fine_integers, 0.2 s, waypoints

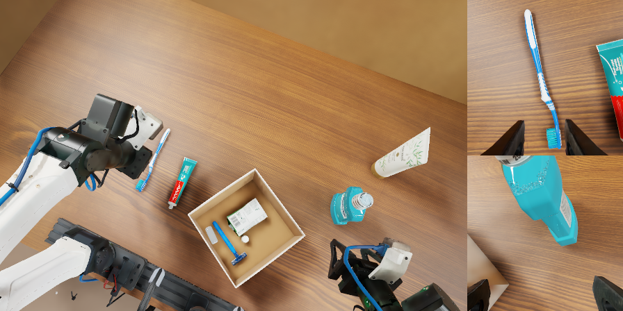R 246 -247 109, 63 37 -68, 19 -92 -33, 74. L 243 259 103, 30 0 -95, -14 -99 -5, 30. Camera 146 -21 778, 26 12 -96, 42 -91 0
24584,-24675,10927,-25700,-868,-9897,7405,24257,25887,10294,-30704,2255,-4721,2953

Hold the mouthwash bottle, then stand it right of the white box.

25796,-26724,8591,-23702,-5192,-13304,7814,24239,25881,10289,-30707,2259,-4710,3044
